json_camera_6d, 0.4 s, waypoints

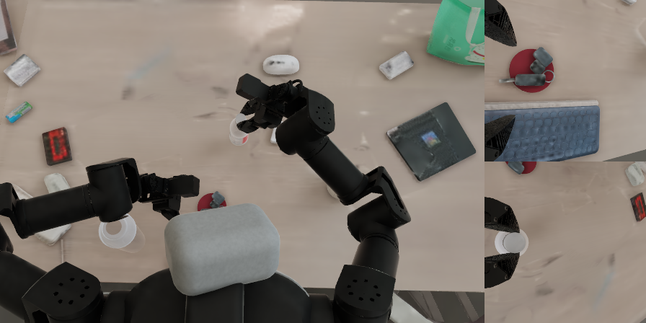R -2 -118 1198, -52 10 85, 24 -94 26, 28. L -128 134 1231, 50 31 81, -2 94 -35, 92. Camera 1274, 0 -34 -94
{"right": {"position": [-0.002, -0.118, 1.198], "rotation": [-0.817, -0.339, -0.467, 0.242, -0.936, 0.256], "gripper": 0.028}, "left": {"position": [-0.128, 0.134, 1.231], "rotation": [0.869, -0.158, -0.470, -0.016, 0.938, -0.346], "gripper": 0.092}}

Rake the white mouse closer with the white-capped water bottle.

{"right": {"position": [-0.011, -0.177, 1.222], "rotation": [-0.729, -0.392, -0.561, 0.377, -0.914, 0.149], "gripper": 0.000}, "left": {"position": [-0.128, 0.134, 1.231], "rotation": [0.869, -0.157, -0.470, -0.016, 0.939, -0.344], "gripper": 0.092}}
